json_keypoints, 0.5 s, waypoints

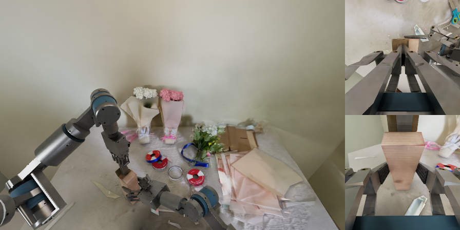R 440 190 130, 52 69 -50, 80 -60 0, 54. L 453 204 202, 0 -1 -100, -59 -81 1, 0. Base. Camera 49 -1 806, 80 1 -61, 1 -100 0
{"right": {"points": [377.4, 106.6, 190.5, 409.8, 212.0, 130.4, 469.2, 167.5, 130.2]}, "left": {"points": [453.1, 204.7, 321.9, 447.0, 195.5, 202.0, 458.8, 211.7, 201.8]}, "base": [0.0, 0.0, 0.000]}

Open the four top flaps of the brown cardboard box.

{"right": {"points": [377.0, 106.7, 190.3, 410.5, 211.2, 130.0, 467.6, 168.7, 130.1]}, "left": {"points": [449.0, 200.5, 322.5, 443.1, 191.6, 202.5, 454.7, 207.9, 202.4]}, "base": [-0.1, 0.0, 0.000]}
